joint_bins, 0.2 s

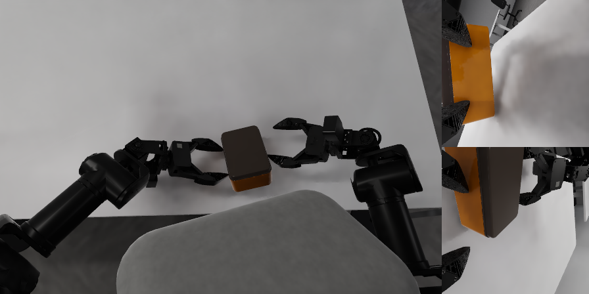R joints 2 -25 4 -95 4 6 69, 406 -132 77, 25 82 -52, 96 -28 2, 82. L joints -20 41 -50 -92 -146 -13 45, 351 -4 65, 1 -91 -42, 95 15 -28, 80. Camera 145 15 885, 29 -1 -96, -3 -100 0

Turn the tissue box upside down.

124 130 133 140 130 119 128 222 136 137 122 113 100 140 104 211
